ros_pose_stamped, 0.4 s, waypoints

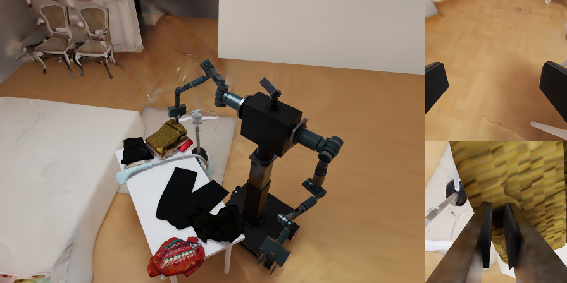R 64 -870 197, 10 -4 -99, 93 -36 11, 9. L 603 415 185, 75 1 -66, 1 -100 0, 80. Base. Head -29 49. Camera 1290 618 1845, -53 -47 -71, -66 75 0
right_pose: {position: {x: 0.0636, y: -0.8697, z: 0.1965}, orientation: {x: 0.823, y: 0.565, z: 0.029, w: 0.045}}
right_gripper: {position: 0.0092}
left_pose: {position: {x: 0.6025, y: 0.4147, z: 0.1854}, orientation: {x: -0.910, y: -0.006, z: -0.414, w: 0.004}}
left_gripper: {position: 0.0800}
base: {forward: 0.0000, left: 0.0000, turn_left: 0.000}
head: {pan: -0.498, tilt: 0.849}

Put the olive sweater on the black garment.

right_pose: {position: {x: 0.1314, y: -0.8599, z: 0.3179}, orientation: {x: 0.844, y: 0.534, z: 0.022, w: 0.042}}
right_gripper: {position: 0.0000}
left_pose: {position: {x: 0.6026, y: 0.4146, z: 0.1854}, orientation: {x: -0.910, y: -0.006, z: -0.414, w: 0.004}}
head: {pan: -0.497, tilt: 0.849}
